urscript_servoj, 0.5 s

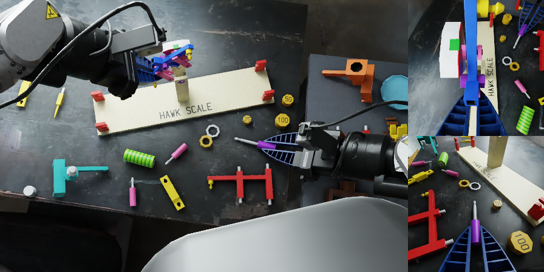R joints 5 -35 5 -88 82 -54 -2, 320 -182 12, 43 75 -51, 87 -50 0, 15. L joints -84 39 -90 -52 -42 -53 -8, 483 21 128, -1 -60 -80, -100 3 -1, 8. Camera 126 7 869, 28 -7 -96, -23 -97 0
servoj([0.0926, -0.6091, 0.0894, -1.5294, 1.4280, -0.9427, -0.0426]) # right
rq_move(219) # right
servoj([-1.4576, 0.6824, -1.5719, -0.9027, -0.7360, -0.9269, -0.1457]) # left
rq_move(235) # left

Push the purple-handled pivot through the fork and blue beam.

servoj([0.1181, -0.6511, 0.0838, -1.6310, 1.4477, -0.9358, 0.0580]) # right
rq_move(255) # right
rq_move(255) # left
